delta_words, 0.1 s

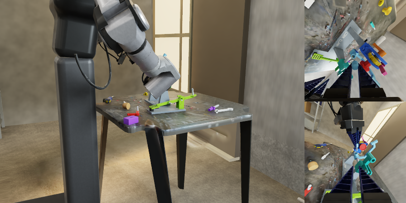R 18 169 1242, -12 5 99, 82 -55 13, 17. L -14 145 1379, 56 80 19, 30 -42 86, 18. Camera 325, 0 22 98, 100 0 0

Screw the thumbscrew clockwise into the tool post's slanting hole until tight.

R right 0 close 1 L down 3 ccw 1 close 18
